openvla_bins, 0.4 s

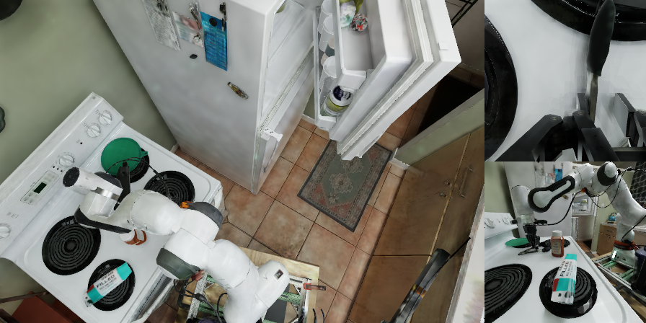R -523 169 1156, 12 35 93, 21 91 -36, 31. Camera 1159, 0 -35 -94

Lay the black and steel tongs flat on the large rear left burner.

128 128 128 128 129 128 0
